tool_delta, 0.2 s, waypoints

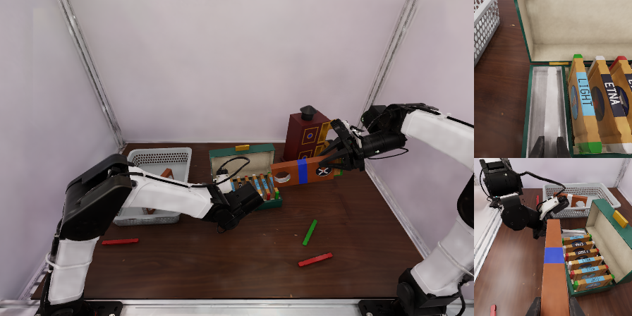R 235 397 474, -91 41 0, 0 0 100, 21. L -43 582 493, -11 57 82, 99 -2 15, 12. Camera 659, 0 63 77, 100 0 0

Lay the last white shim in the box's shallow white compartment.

R500500500500500500479 L505488505504504500488
